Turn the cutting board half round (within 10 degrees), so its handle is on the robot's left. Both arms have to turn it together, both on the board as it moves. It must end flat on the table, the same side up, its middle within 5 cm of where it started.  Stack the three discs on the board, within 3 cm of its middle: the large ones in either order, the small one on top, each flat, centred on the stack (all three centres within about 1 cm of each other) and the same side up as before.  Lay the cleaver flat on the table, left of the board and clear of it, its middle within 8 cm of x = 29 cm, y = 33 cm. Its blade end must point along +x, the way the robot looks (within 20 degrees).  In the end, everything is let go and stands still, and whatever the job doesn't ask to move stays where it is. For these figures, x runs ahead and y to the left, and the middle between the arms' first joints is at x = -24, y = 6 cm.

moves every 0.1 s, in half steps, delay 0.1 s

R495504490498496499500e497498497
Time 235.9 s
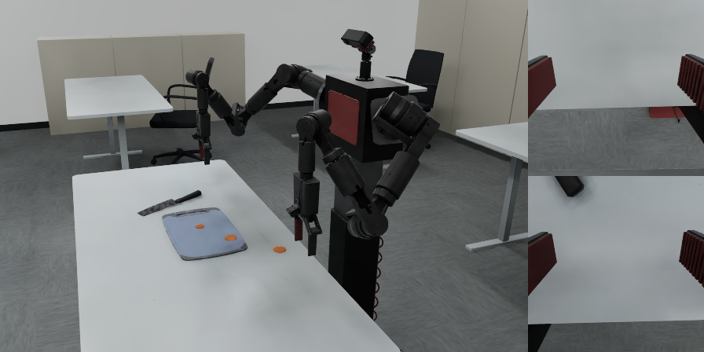C521 R435688787499600500467500595087e470654826 L530685582501600499468501595087e574657570

R478510462496488499500e490490486 L496498501
R463522427495476496500e482480474 L496498501
R451536401495468496500e475472463
R447548393496464499500e475466459
R445558399500466500500e473462458
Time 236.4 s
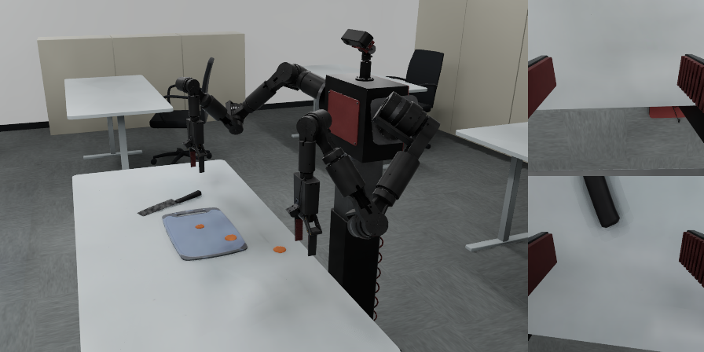C521 R427694771502600497448504585087e467651822 L530685582501600499468501595087e574657570

R445560416502468501500e474460461
R449556437505472504500e476462466
R458546459505480504500e482468474
R471526479503490503500e488478485
R488508493e494490493
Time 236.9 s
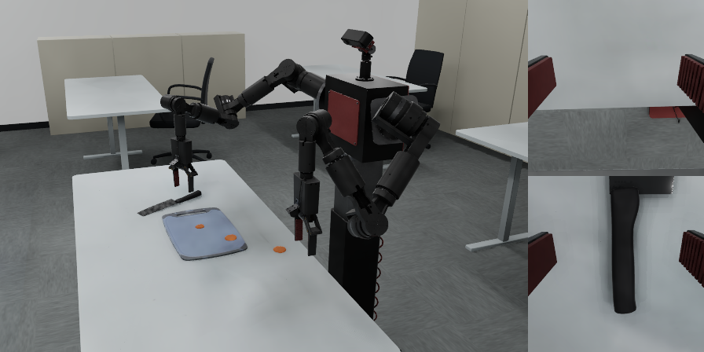C521 R415708754500600500428500569087e462643814 L529685582501600499468501595087e574657570

hold
hold
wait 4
R499514502e502504501
R500538506500498500500e509514505
R502544507e510516508
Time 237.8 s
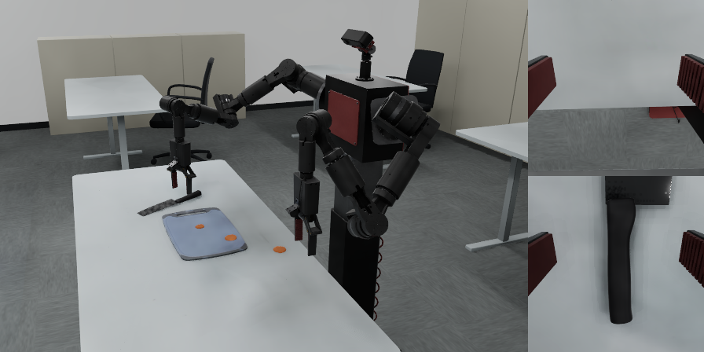C521 R414711754499600500427499568087e461643814 L529685582501600499468501595087e574657570

R502526505e505508504
R501508503
hold
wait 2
R500500500500498500471
R500500500500500500471
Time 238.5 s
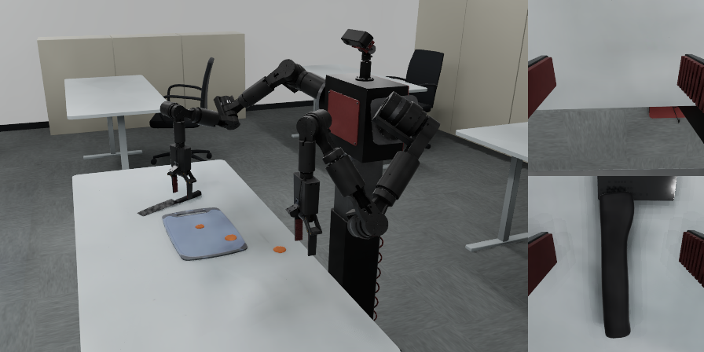C521 R414715755499600500427499568084e463644815 L529685582501600499468501595087e574657570

R500502500500500500478
hold
R500502500500500500506
R500504500
R500504500
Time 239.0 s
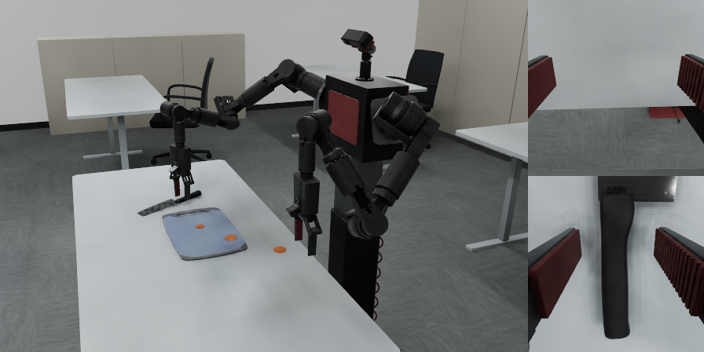C521 R414715755499600500427500568056e463644815 L529685582501600499468501595087e574657570

R500506500
R500506500
R502506501
R500506500
R500506500
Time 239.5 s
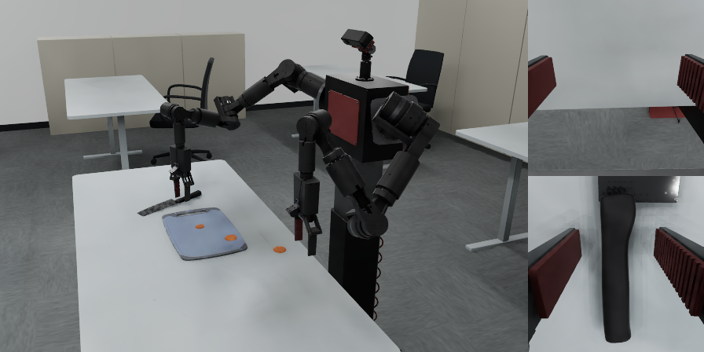C521 R414716755499600500427500568056e463645815 L529685582501600499468501595087e574657570

R500506500
R500504500
R500504500
R500506500
R500506500
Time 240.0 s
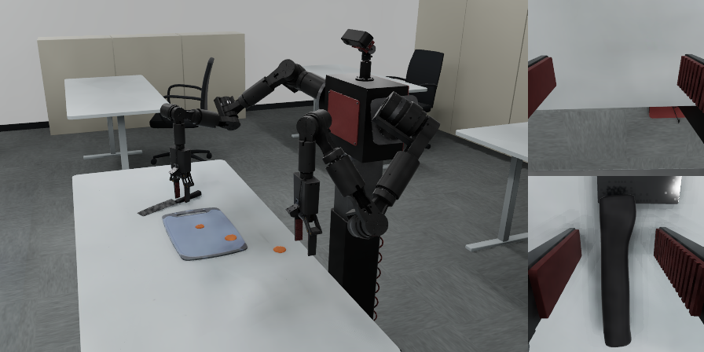C521 R414717755499600500427500568056e463645815 L529685582501600499468501595087e574657570

R502506501
R500506500
R500506500
R500504500
R500504500
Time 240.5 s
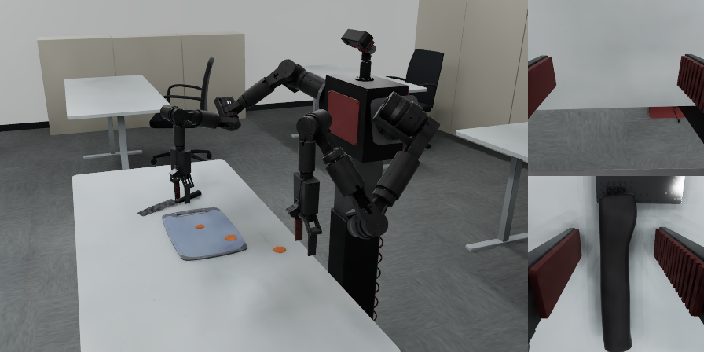C521 R414718755499600500427500568056e463645815 L529685582501600499468501595087e574657570

R502506501
R500500500
R500500500
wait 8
R499494497
R496488494500504500500
R498492495500504500460
R499496497500500500460
R500500500500500500460
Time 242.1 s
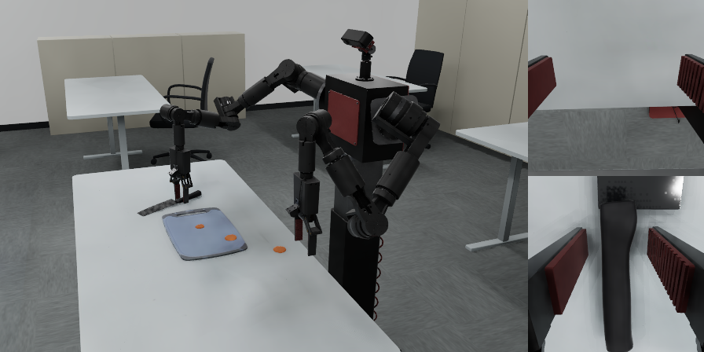C521 R413717754499600500427499569037e463645814 L529685582501600499468501595087e574657570

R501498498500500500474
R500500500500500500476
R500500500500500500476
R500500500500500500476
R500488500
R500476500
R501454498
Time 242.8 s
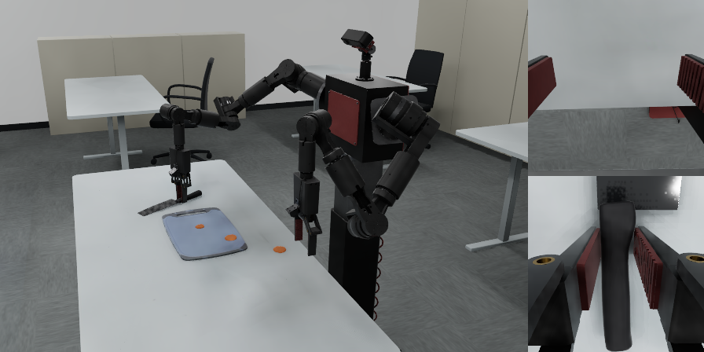C521 R414716754500600500427500569025e463644814 L529685582501600499468501595087e574657570

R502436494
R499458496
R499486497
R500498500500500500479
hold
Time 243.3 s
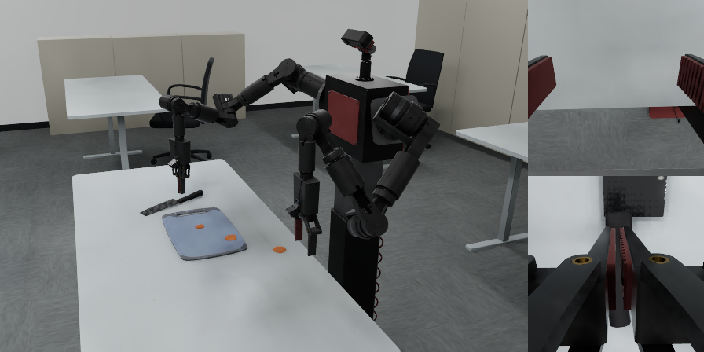C521 R414707753499600500427500568000e461641813 L529685582501600499468501595087e574657570

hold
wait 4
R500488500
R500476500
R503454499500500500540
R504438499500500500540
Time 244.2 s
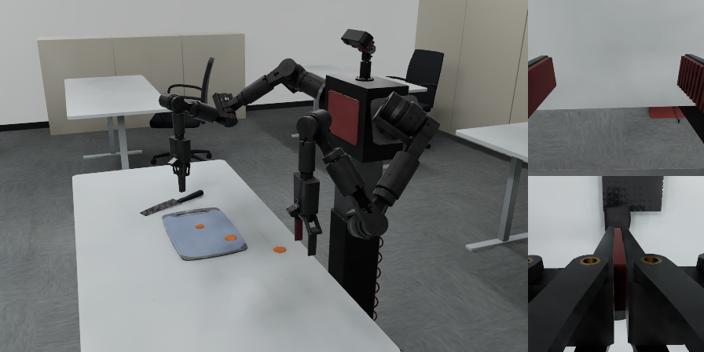C521 R415705754500600501427500569003e460640813 L529685582501600499468501595087e574657570

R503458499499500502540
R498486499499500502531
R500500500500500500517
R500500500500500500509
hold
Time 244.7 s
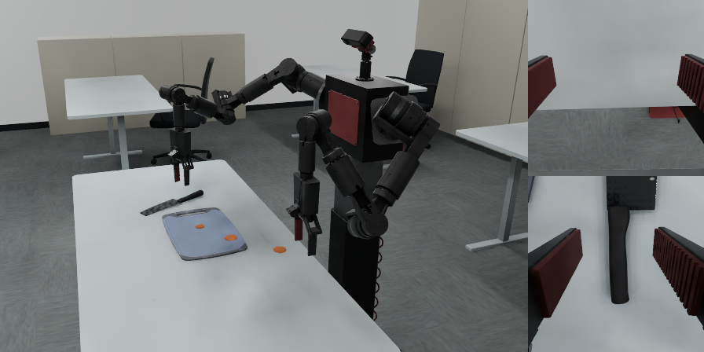C521 R415697753499600500427499569055e459638812 L529685582501600499468501595087e574657570

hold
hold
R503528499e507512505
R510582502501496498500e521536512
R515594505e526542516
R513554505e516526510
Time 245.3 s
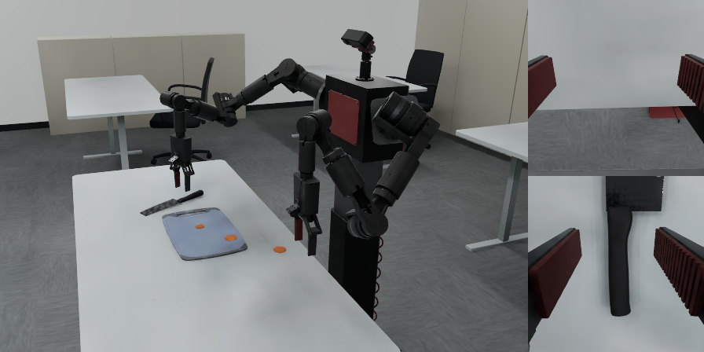C521 R416707754499600500427499568056e460641813 L529685582501600499468501595087e574657570

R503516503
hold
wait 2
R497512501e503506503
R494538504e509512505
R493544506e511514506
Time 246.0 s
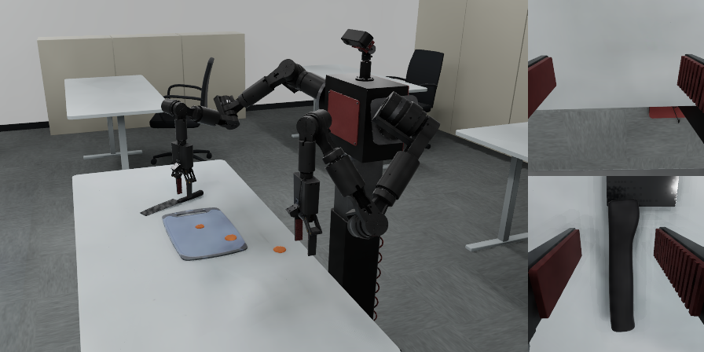C521 R416714754499600500426500568056e463644814 L529685582501600499468501595087e574657570

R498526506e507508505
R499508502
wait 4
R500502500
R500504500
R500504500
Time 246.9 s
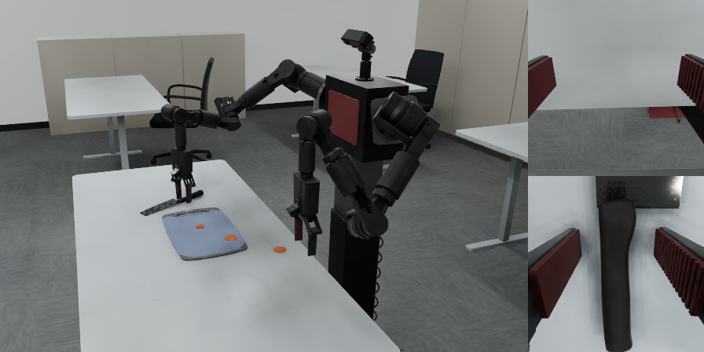C521 R415718755500600500427500568056e464646815 L529685582501600499468501595087e574657570

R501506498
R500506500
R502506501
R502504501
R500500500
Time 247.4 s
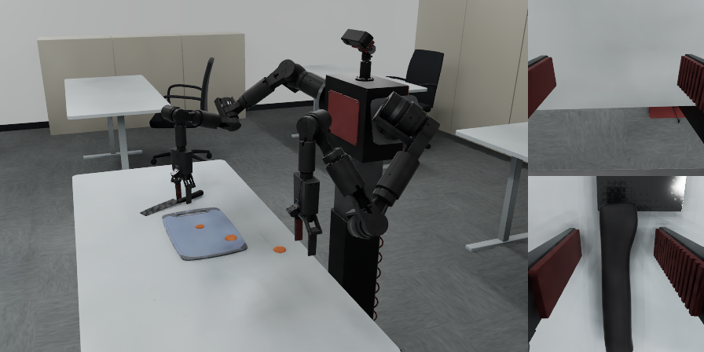C521 R415718755500600500427500568056e464646815 L529684582501600499468501595087e574657570

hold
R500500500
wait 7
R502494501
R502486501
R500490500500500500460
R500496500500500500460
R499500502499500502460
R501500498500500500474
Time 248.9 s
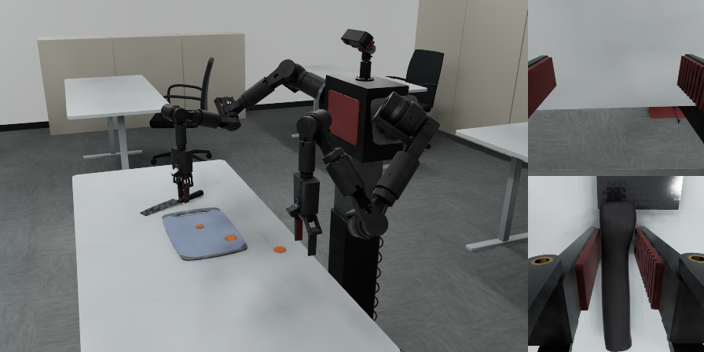C521 R415717755499600500426499567025e463646815 L529684582501600499468501595087e574657570

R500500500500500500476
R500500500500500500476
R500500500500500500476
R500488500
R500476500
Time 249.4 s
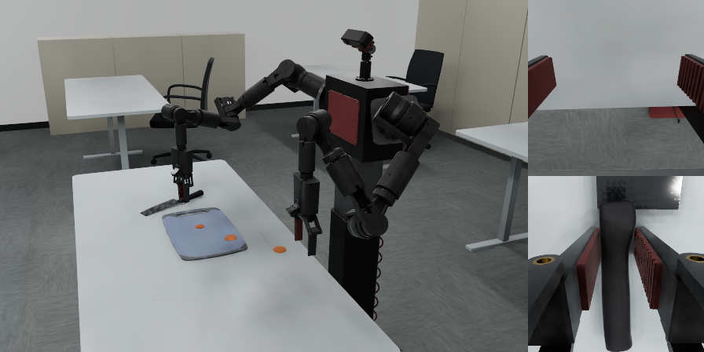C521 R416717755500600500426500567025e463645815 L529684582501600499468501595087e574657570

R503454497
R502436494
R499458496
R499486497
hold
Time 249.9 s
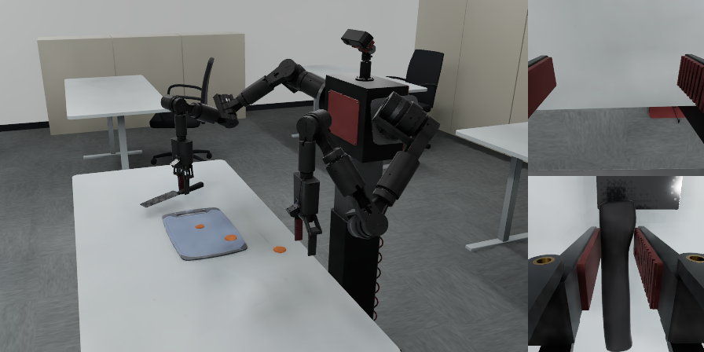C521 R416707754500600500426499567025e461642814 L529684582501600499468501595087e574657570

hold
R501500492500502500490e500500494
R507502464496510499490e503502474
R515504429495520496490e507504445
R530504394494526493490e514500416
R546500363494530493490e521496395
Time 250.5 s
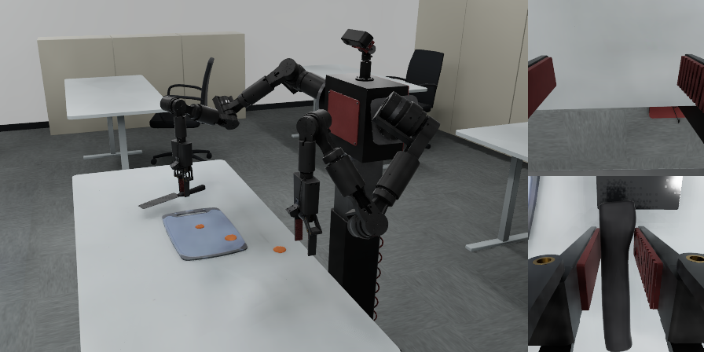C521 R418708745501600498434502576025e463642806 L529684582501600499468501595087e574657570

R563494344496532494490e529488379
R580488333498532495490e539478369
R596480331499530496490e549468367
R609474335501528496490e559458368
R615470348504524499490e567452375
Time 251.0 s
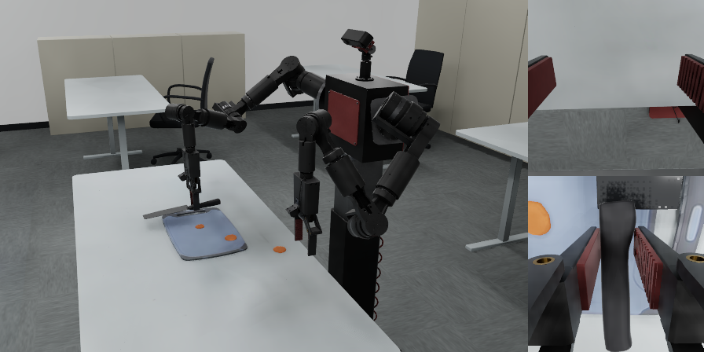C521 R436706707505600496462506593025e472637777 L529684582501600499468501595087e574657570

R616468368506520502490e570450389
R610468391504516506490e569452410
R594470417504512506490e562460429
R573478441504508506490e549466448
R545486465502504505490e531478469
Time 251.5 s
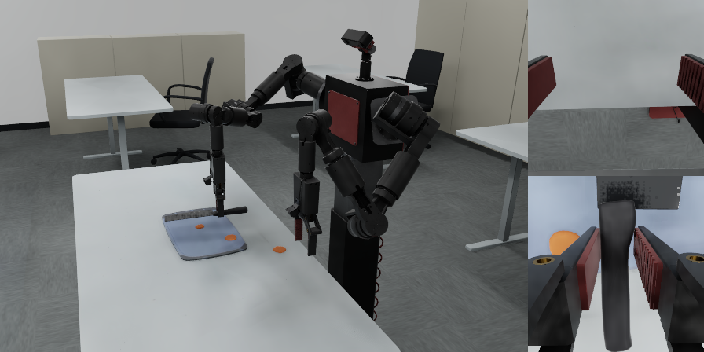C521 R462699679501600499480501598025e487627753 L529684582501600499468501595087e574657570

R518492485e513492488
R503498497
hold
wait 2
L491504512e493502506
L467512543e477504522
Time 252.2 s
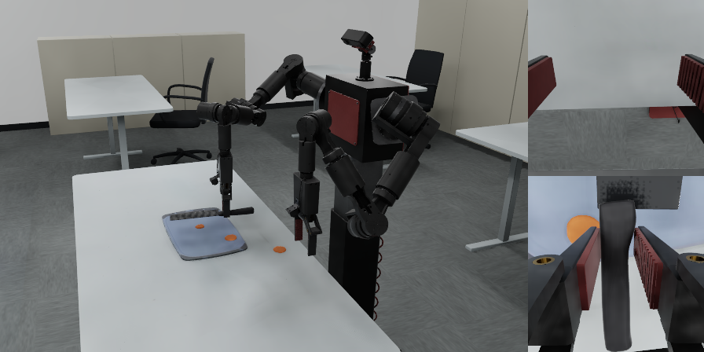C521 R466698676500600500481500598025e490625750 L529685582501600499468501595087e572657571

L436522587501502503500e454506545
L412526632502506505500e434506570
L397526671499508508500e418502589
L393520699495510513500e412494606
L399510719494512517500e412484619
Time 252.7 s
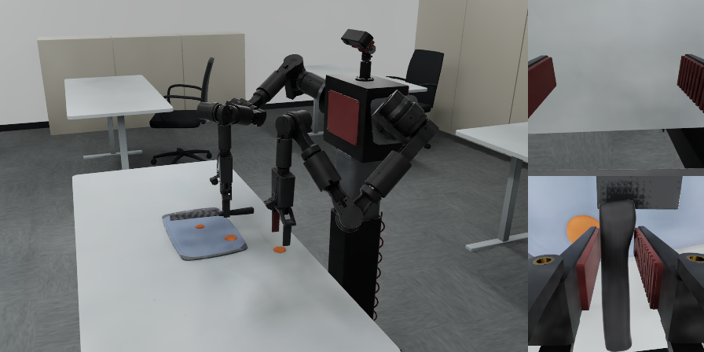C521 R466698676500600500481500598025e490625750 L507691617495600498470500595087e557657588

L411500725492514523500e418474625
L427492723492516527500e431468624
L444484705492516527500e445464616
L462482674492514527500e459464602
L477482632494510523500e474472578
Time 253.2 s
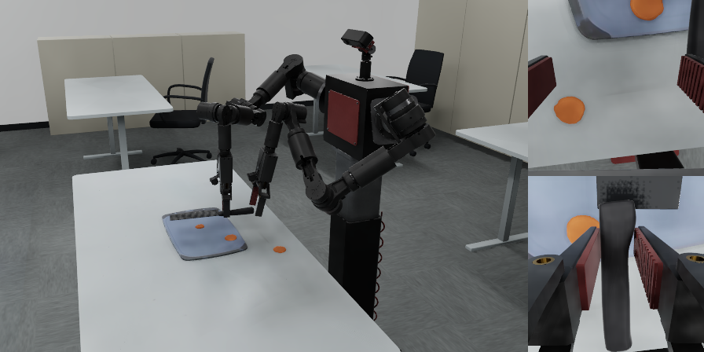C521 R466698676500600500481500598025e490625750 L490690665475597494478500598087e542651613

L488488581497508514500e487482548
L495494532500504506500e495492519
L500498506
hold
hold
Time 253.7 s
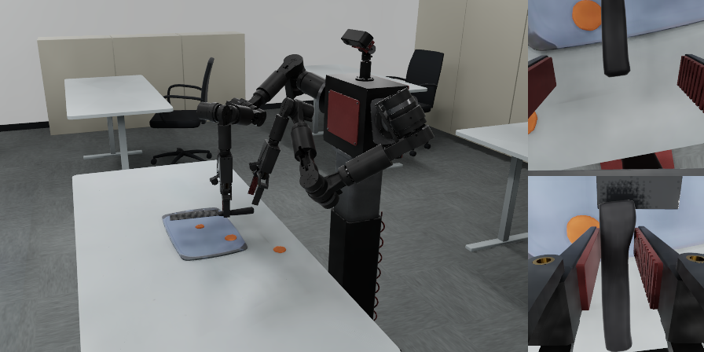C521 R466698676500600500481500598025e490625750 L488688680467594494483500598087e539648623

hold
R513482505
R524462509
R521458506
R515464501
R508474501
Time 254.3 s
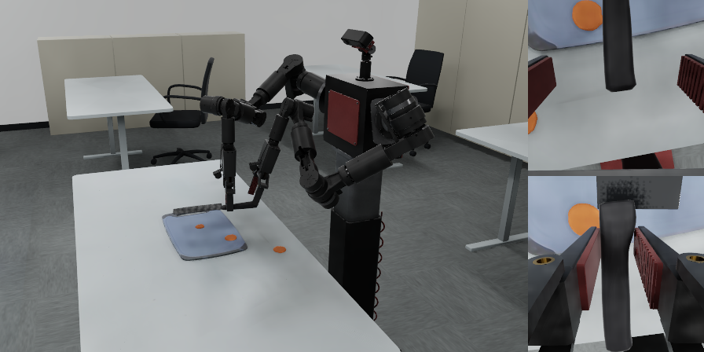C521 R469692677499600500481500598025e490625750 L488688680467594494483500598087e539648623

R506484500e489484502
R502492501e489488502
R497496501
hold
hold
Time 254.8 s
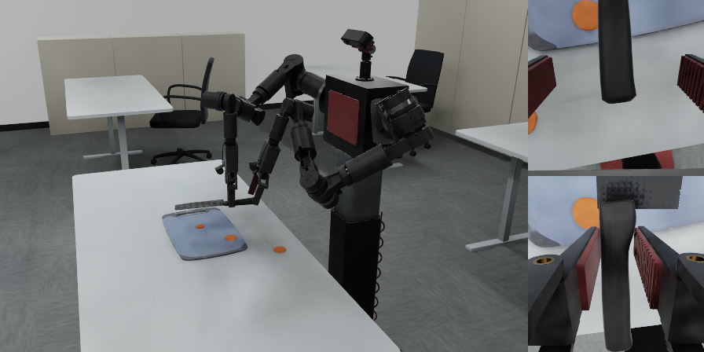C521 R471688677499600500481500598025e489623750 L488688680467594494483500598087e538648623

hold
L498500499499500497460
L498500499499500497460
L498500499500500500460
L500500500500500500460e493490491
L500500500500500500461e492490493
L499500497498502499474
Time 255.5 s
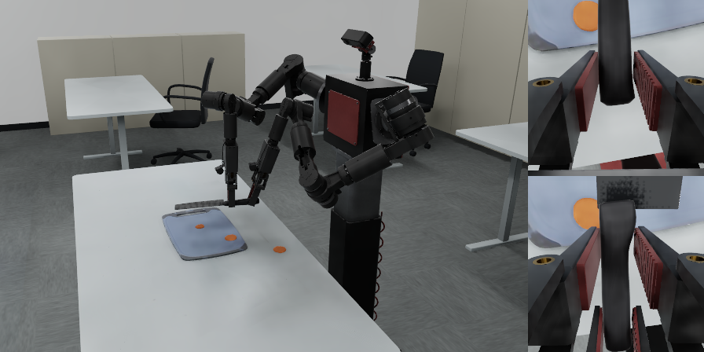C521 R471688677499600499482500598025e489623750 L488688680467594494482500598026e538647623

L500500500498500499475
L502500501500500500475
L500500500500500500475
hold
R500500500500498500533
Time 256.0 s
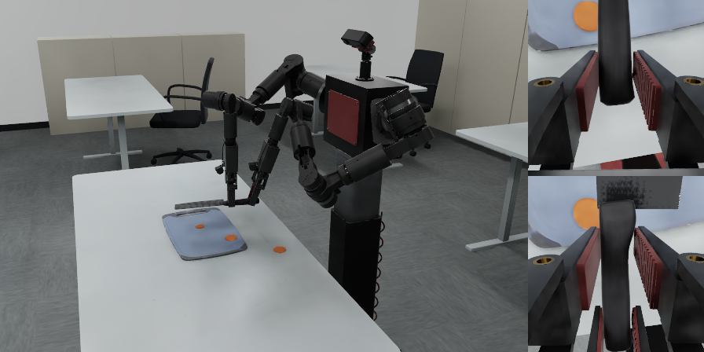C521 R471688677499600499482500598025e489623750 L488688680467594494482500598026e538647623

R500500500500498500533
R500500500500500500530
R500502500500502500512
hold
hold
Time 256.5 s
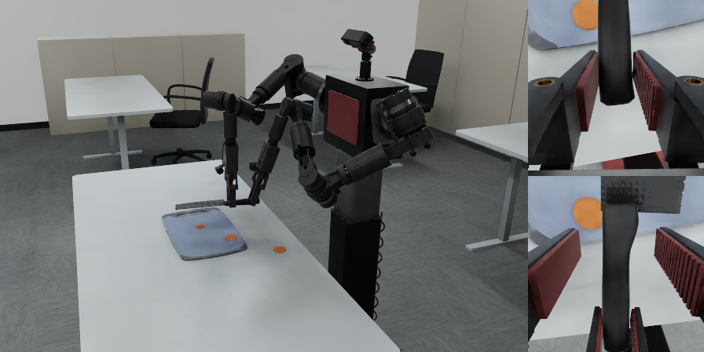C521 R471688677499600499480500598057e489623750 L488688680467594494483500599026e537646623

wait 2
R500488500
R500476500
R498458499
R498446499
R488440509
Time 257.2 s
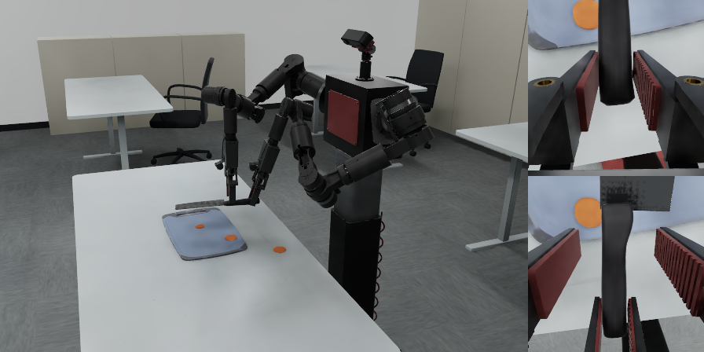C521 R470681677499600500480500598057e488620750 L488688680467594494483500598026e537646623

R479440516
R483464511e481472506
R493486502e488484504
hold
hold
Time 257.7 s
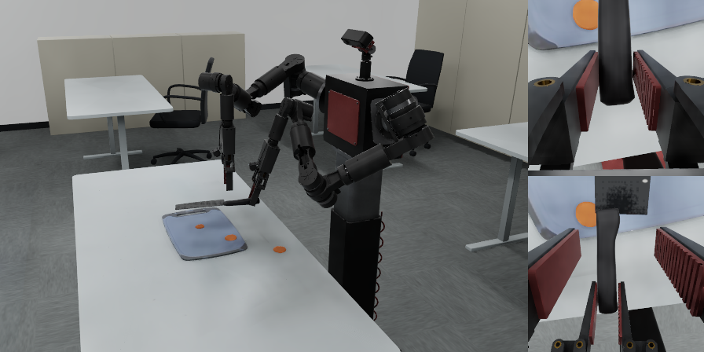C521 R468673679499600500480500598057e485615750 L488688680467594494483500598026e537646623

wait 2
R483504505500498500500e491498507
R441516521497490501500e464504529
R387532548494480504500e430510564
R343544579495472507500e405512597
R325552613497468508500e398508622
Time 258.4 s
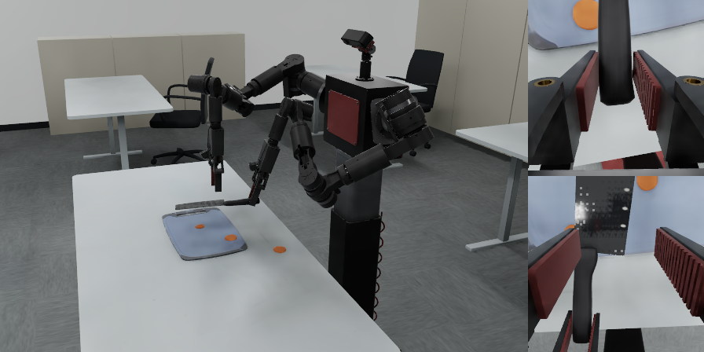C521 R453677685498600497469502595057e476616759 L488688680467594494483500598026e537646623

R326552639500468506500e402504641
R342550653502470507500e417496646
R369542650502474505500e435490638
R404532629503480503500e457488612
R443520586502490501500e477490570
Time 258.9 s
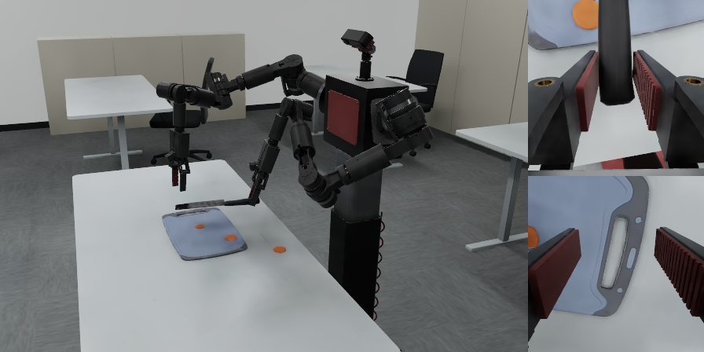C521 R415689718494600496442500581057e456616790 L488688680467594494483500598026e537646623

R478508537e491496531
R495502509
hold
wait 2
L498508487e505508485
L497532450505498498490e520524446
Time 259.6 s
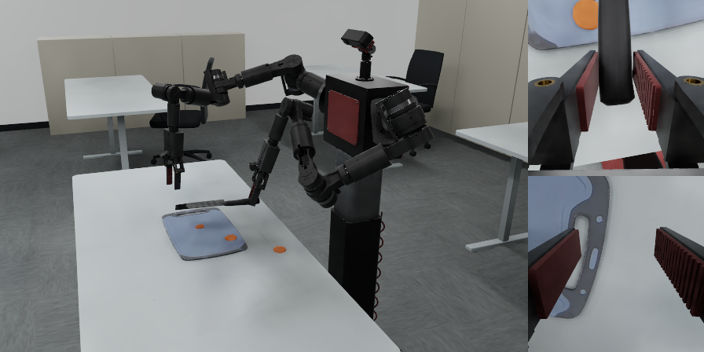C521 R410691726495600496440500580057e453615798 L488688680467594494482501598026e539647620

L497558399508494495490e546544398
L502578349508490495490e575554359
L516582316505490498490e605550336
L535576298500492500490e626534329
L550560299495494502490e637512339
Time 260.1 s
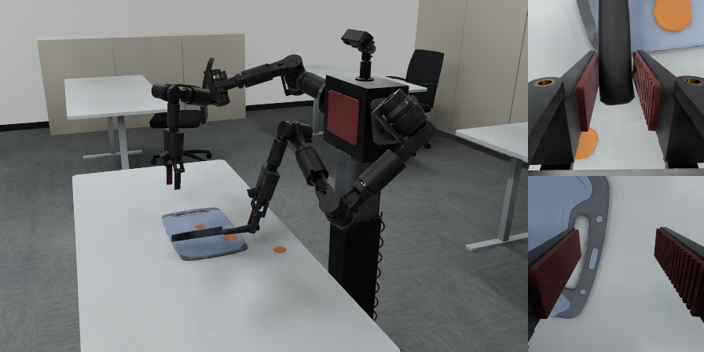C521 R410691726495600496440500580057e453615798 L489703648470595498479496598026e554656594

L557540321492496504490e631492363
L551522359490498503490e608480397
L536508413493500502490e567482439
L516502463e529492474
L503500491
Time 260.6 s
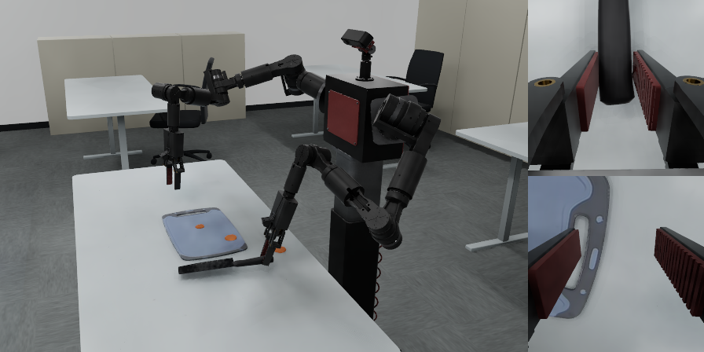C521 R410691726495600496440500580057e453615798 L501711614468594492477501597026e579655567

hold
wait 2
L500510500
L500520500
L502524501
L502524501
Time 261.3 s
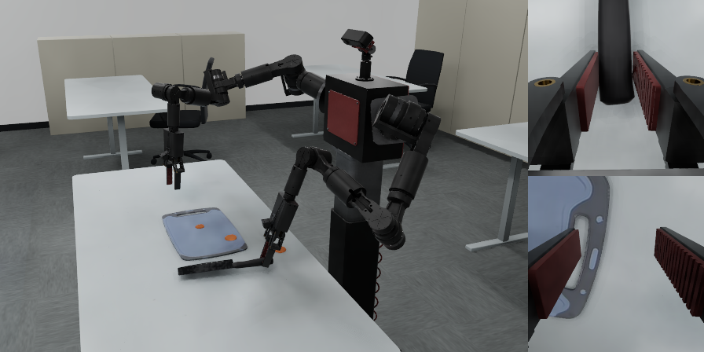C521 R410691726495600496440500580057e453615798 L500713614467594492477500597026e581655566

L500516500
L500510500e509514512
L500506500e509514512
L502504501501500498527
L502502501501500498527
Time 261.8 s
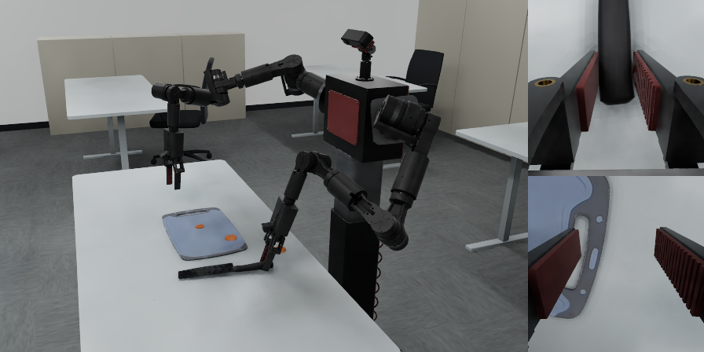C521 R410691726495600496440500580057e453615798 L500716614467594492477500597026e582657567

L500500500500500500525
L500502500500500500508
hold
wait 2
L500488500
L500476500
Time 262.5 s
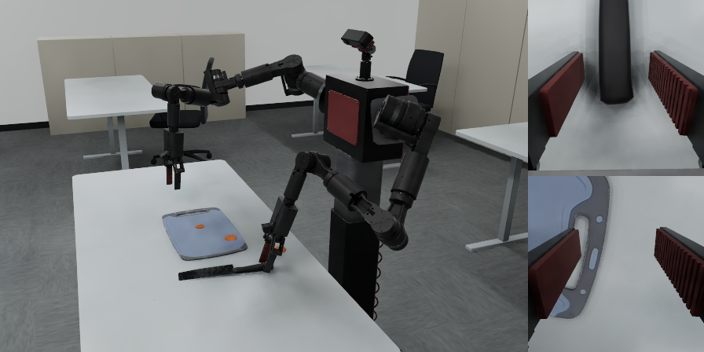C521 R410691726495600496440500580057e453615798 L500716614467594492477501597051e582657568

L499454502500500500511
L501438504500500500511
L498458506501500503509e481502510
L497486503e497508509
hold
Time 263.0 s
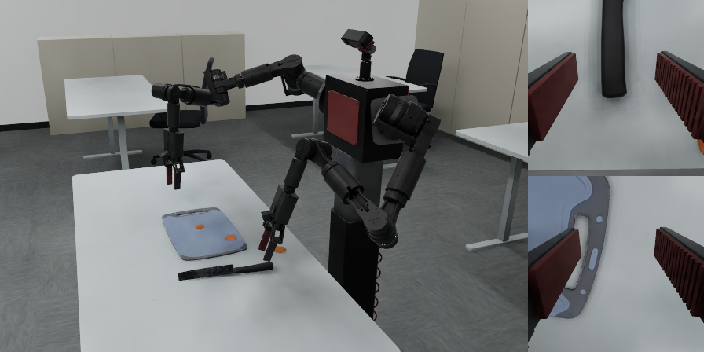C521 R410691726495600496440500580057e453615798 L500706615467594492477500597060e577656568

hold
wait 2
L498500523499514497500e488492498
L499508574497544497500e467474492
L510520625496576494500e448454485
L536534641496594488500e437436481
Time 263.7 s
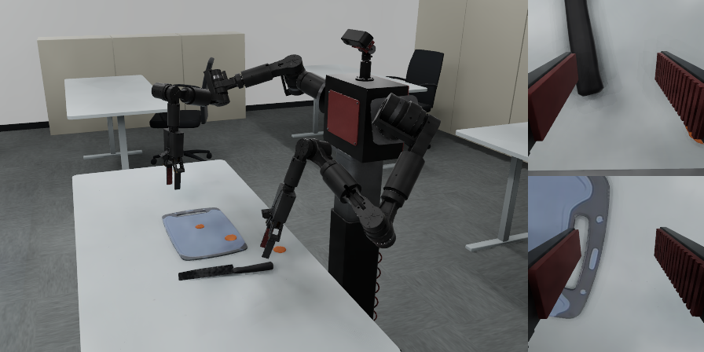C521 R410691726495600496440500580057e453615798 L501708629468595501508502600060e572652568

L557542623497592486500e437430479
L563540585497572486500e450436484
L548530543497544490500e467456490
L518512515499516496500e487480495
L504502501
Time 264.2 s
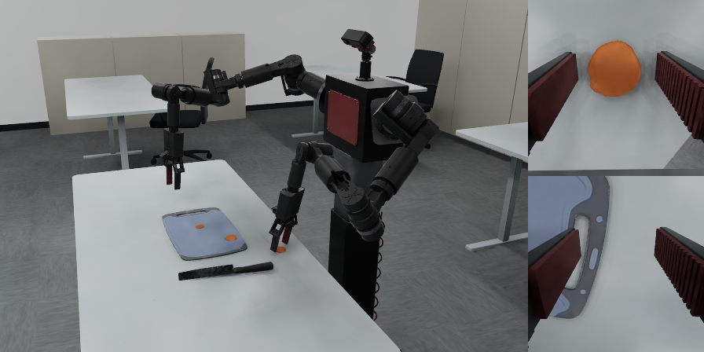C521 R410691726495600496440500580057e453615798 L513716648482597513558500581060e562640565

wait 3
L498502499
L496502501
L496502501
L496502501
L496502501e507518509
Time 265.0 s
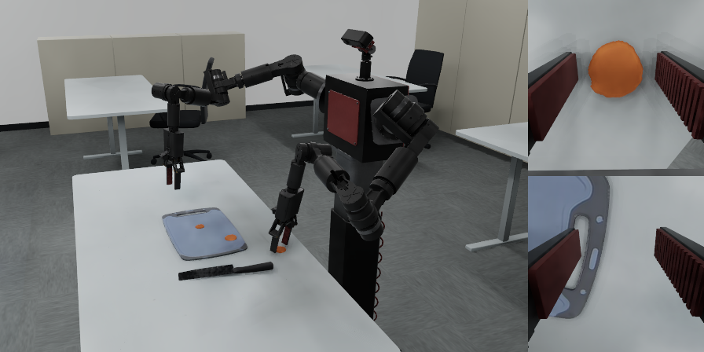C521 R410691726495600496440500580057e453615798 L512717648482598513559500581060e562640565

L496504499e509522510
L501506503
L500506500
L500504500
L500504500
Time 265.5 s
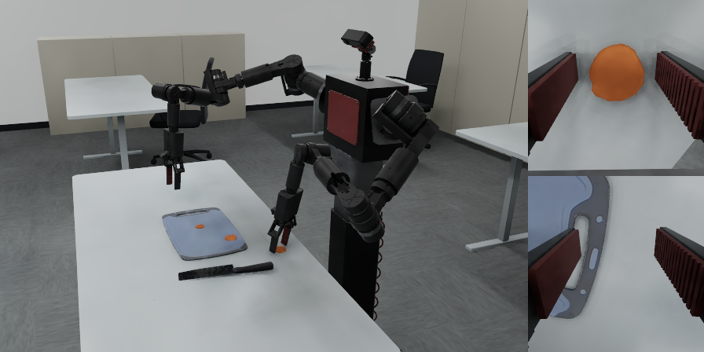C521 R410691726495600496440500580057e453615798 L512717648482598513559500581060e563643566

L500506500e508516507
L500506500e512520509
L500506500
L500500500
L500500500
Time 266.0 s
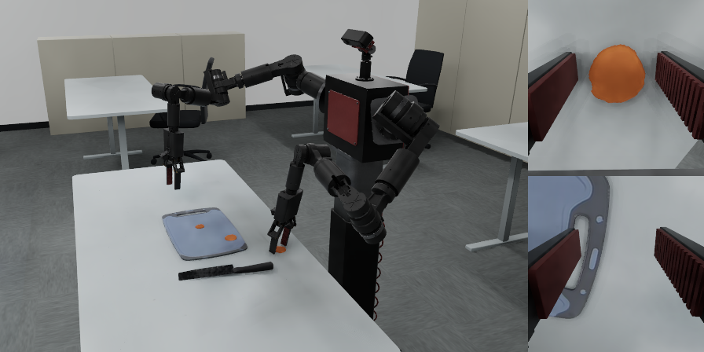C521 R410691726495600496440500580057e453615798 L512718649482597513559500581061e564645567

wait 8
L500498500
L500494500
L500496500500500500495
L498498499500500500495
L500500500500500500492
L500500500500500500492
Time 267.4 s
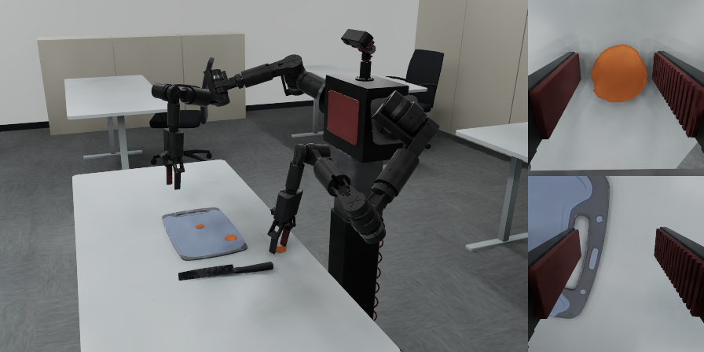C521 R410691726495600496440500580057e453615798 L511717648482598513559500581055e564645567

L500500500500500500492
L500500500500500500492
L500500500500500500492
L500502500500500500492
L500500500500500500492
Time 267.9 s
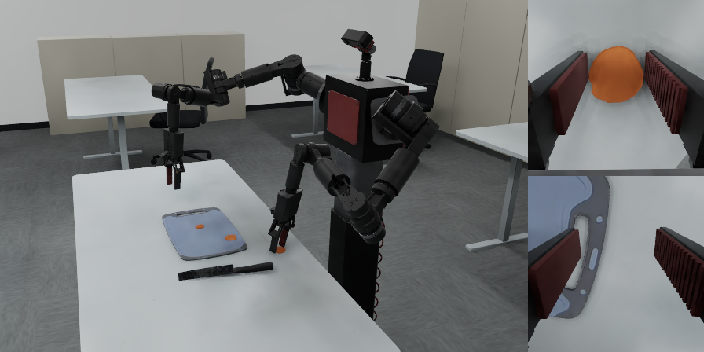C521 R410691726495600496440500580057e453615798 L511717648482597513559500581044e564645567

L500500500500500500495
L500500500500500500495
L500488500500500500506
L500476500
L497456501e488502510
